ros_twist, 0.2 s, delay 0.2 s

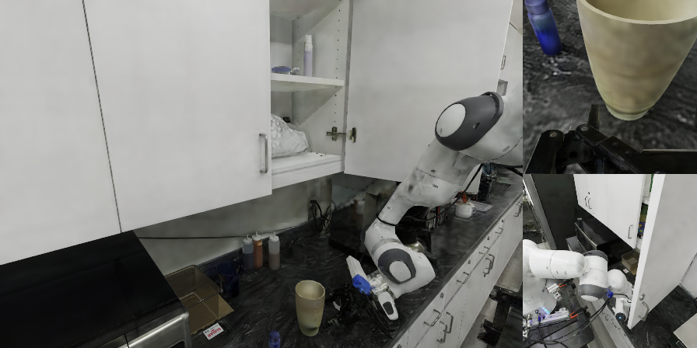R 575 -59 58, 59 57 -56, 69 -72 -1, 88. Camera 147 513 685, 77 -59 -23, -61 -79 -2

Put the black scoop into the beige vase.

twist: {linear: {x: 0.006, y: 0.002, z: 0.244}, angular: {x: -0.14, y: 0.10, z: 0.32}}
gripper: {position: 0.088}
